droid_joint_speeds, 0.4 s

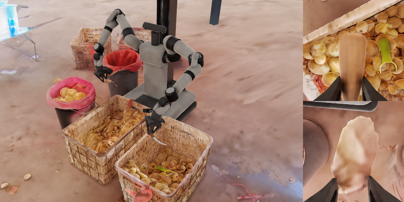R joints -45 124 -68 -138 2 -5 -59, 222 -343 337, -18 16 -97, 98 9 -17, 34. L joints -70 66 -71 -82 -9 -18 -51, 544 334 376, 30 -13 -95, -85 41 -32, 23. Torso joints 13. Base. Camera 1458 1006 1364, -67 -49 -56, -59 81 0

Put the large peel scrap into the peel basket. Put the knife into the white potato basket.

[-0.07, -0.48, 0.32, -0.35, 0.00, 0.10, -0.32, 1.00, 0.59, -0.09, 0.48, 0.54, 0.00, 0.13, 0.46, 1.00, 0.000, 0.000, 0.000, 0.005]
